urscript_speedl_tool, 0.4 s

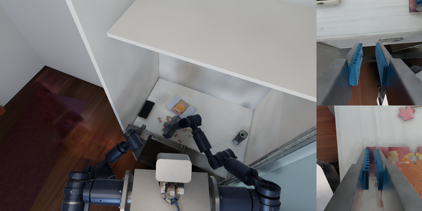R 39 1305 570, -41 88 23, 51 1 86, 7. L -104 1256 534, 23 88 42, 88 -1 -48, 17. Camera 1326, -1 86 51, 100 1 0

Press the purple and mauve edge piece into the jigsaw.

speedl(in_tool([0.001, 0.001, -0.001, 0.00, 0.00, 0.00]), a=5) # right
rq_move(193) # right
speedl(in_tool([0.000, 0.000, 0.000, 0.00, 0.00, 0.00]), a=5) # left
rq_move(212) # left
